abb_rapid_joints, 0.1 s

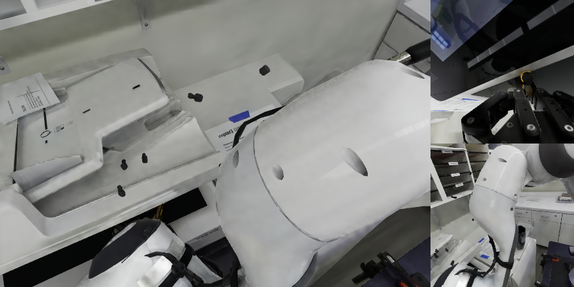R joints 16 33 30 -116 -79 118 145, 525 304 14, 54 -44 -72, 70 71 10, 14. Camera 235 333 692, 48 -30 -82, -53 -85 0
MoveAbsJ [15.6,32.9,30.0,-116.3,-79.0,117.9,144.7], vmax, fine, tool0;
g_MoveTo 14.2;

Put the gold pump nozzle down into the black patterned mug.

MoveAbsJ [15.8,31.8,30.6,-117.1,-78.1,117.5,144.7], vmax, fine, tool0;
g_MoveTo 0.0;
